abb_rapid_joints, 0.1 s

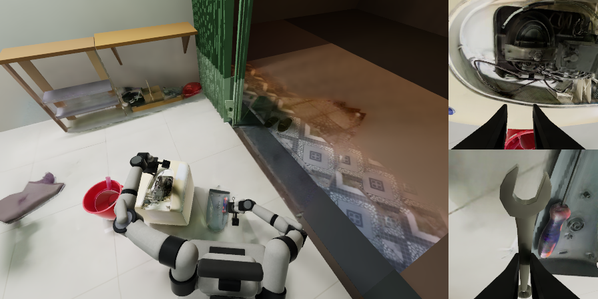R joints -34 33 -63 -95 -78 -29 -53, 416 -30 115, 25 10 -96, -5 99 9, 10. L joints -61 63 -43 -69 -10 -2 -89, 486 465 410, -1 0 -100, -100 -9 1, 24. Camera -55 24 1347, 63 3 -78, 7 -100 2
T_ROB_R: MoveAbsJ [-34.0,33.1,-63.4,-94.7,-78.3,-29.2,-53.2], vmax, fine, tool0;
T_ROB_R: g_MoveTo 10.2;
T_ROB_L: MoveAbsJ [-61.1,62.5,-42.8,-69.0,-9.9,-2.2,-88.7], vmax, fine, tool0;
T_ROB_L: g_MoveTo 23.8;

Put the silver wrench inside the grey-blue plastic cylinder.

T_ROB_R: MoveAbsJ [-33.2,28.4,-63.3,-93.4,-78.2,-28.1,-55.3], vmax, fine, tool0;
T_ROB_R: g_MoveTo 0.0;
